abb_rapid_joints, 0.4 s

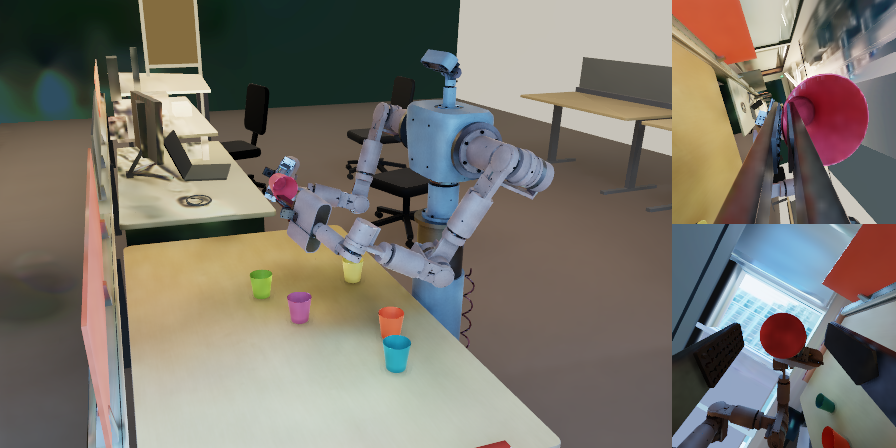R joints -69 101 105 -90 84 79 -13, 549 -47 426, 38 90 22, 50 0 -86, 82. L joints -115 -102 94 -92 -81 65 -13, 560 48 396, 30 -93 21, -26 13 96, 4. Camera 992 1674 932, -33 -88 -34, -94 35 0
T_ROB_R: MoveAbsJ [-69.3,101.3,104.6,-89.6,83.8,79.0,-12.9], vmax, fine, tool0;
T_ROB_R: g_MoveTo 81.9;
T_ROB_L: MoveAbsJ [-115.0,-102.3,93.7,-91.7,-80.5,65.4,-12.8], vmax, fine, tool0;
T_ROB_L: g_MoveTo 4.4;

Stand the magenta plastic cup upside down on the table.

T_ROB_R: MoveAbsJ [-67.7,101.5,101.0,-90.1,82.5,75.3,-10.4], vmax, fine, tool0;
T_ROB_R: g_MoveTo 81.8;
T_ROB_L: MoveAbsJ [-115.3,-102.3,98.2,-93.5,-79.0,61.4,-16.0], vmax, fine, tool0;
T_ROB_L: g_MoveTo 0.0;
